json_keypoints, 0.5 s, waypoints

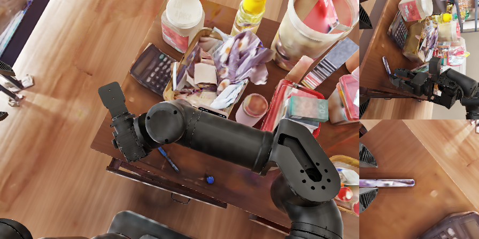R 325 165 46, 17 19 -97, 74 -67 -1, 32. L 290 418 204, 32 -88 -34, -94 -34 0, 94. Camera 195 -18 851, 26 10 -96, 36 -93 0
{"right": {"points": [304.5, 141.4, 162.1, 305.2, 182.2, 46.3, 343.8, 147.0, 45.9]}, "left": {"points": [251.3, 524.2, 245.0, 236.3, 398.5, 204.3, 343.7, 437.9, 203.9]}}

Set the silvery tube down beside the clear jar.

{"right": {"points": [311.4, 135.7, 154.5, 312.6, 176.3, 38.7, 350.8, 141.2, 38.4]}, "left": {"points": [251.0, 523.7, 245.6, 236.2, 398.1, 204.7, 343.6, 437.6, 204.4]}}
